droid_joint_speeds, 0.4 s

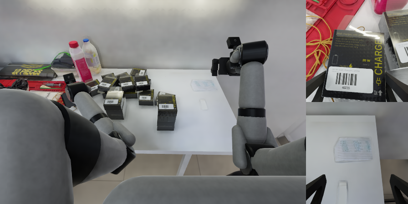R joints -11 0 6 -122 -20 86 -24, 626 -245 184, 72 -2 -70, -2 -100 1, 90. L joints -14 -16 43 -90 -34 50 -20, 605 430 28, 63 33 -71, 46 -89 0, 75. Torso joints 679. Base. Camera 64 63 562, 70 0 -72, 0 -100 0

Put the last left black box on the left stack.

[0.00, 0.00, 0.00, 0.00, 0.00, 0.00, 0.00, 0.00, 0.01, 0.00, -0.07, -0.23, -0.11, 0.25, -0.10, 0.35, 0.000, 0.000, 0.000, 0.000]
